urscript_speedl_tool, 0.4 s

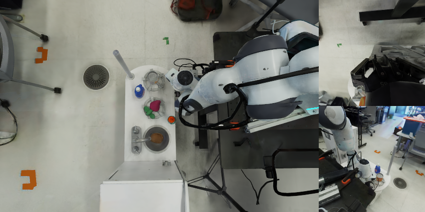R 106 1071 261, -2 99 12, 1 12 -99, 31. Camera 1035, 0 99 13, 100 0 0

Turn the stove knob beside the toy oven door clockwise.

speedl(in_tool([-0.001, 0.002, 0.001, 0.00, 0.00, 0.00]), a=5)
rq_move(167)
